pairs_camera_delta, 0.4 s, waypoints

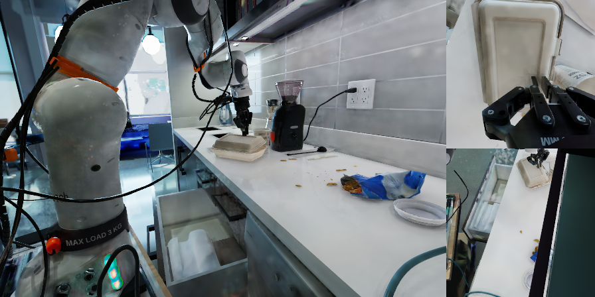R 104 -74 1013, 15 94 31, 59 -34 74, 11. Camera 269, -4 -97 -22

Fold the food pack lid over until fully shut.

position x=-10 y=+12 z=+14 rotation rx=-2.6 ry=-2.5 rz=+3.5 grip=-11
